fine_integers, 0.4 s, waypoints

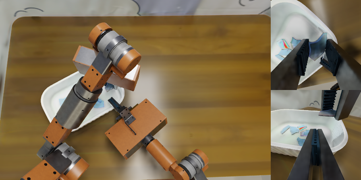R 411 96 75, 74 59 -32, 62 -78 -1, 0. L 465 100 106, 0 1 -100, -36 -93 0, 26. Camera 254 55 768, 27 -4 -96, -4 -100 3
41062,9556,7524,-21532,-7508,-15373,0,46487,9992,10560,-30847,5717,89,2552

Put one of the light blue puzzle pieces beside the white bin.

41063,9556,7524,-21532,-7508,-15373,0,50379,3142,8372,-30360,7966,103,1957
